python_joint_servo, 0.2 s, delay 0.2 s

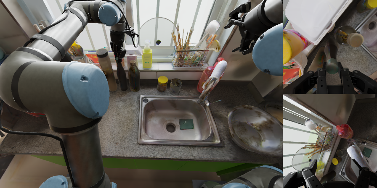R joints -68 -67 -101 -65 78 87, 494 -318 489, 62 0 -78, -74 -34 -58, 87. L joints -93 -119 -59 -99 98 45, 655 173 275, -11 12 -99, -75 -66 0, 32. Camera 21 -3 747, 61 4 -79, 4 -100 -2
right.servo_j([-1.191, -1.174, -1.761, -1.127, 1.364, 1.521])
right.gripper.move(0.087)
left.servo_j([-1.631, -2.073, -1.035, -1.730, 1.715, 0.784])
left.gripper.move(0.032)

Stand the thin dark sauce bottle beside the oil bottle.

left.servo_j([-1.630, -2.071, -1.041, -1.727, 1.714, 0.778])
left.gripper.move(0.049)
